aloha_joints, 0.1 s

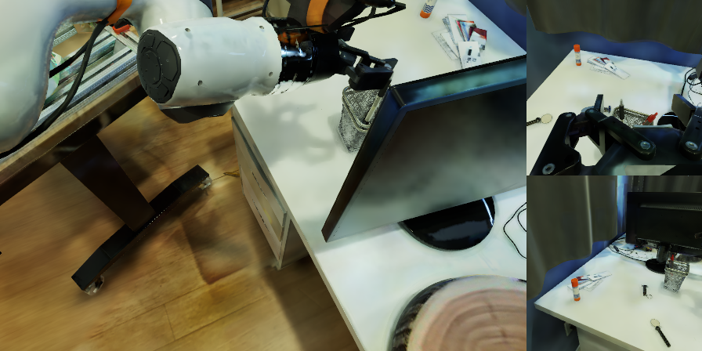R joints -47 72 64 -133 -51 193 135, 525 378 255, 27 89 -38, 96 -26 10, 88. Camera 668 -36 626, -30 34 -89, 75 66 1
[-0.824, 1.264, 1.114, -2.317, -0.882, 3.368, 2.358, 1.00]

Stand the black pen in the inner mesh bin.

[-0.817, 1.259, 1.112, -2.312, -0.875, 3.368, 2.359, 1.00]
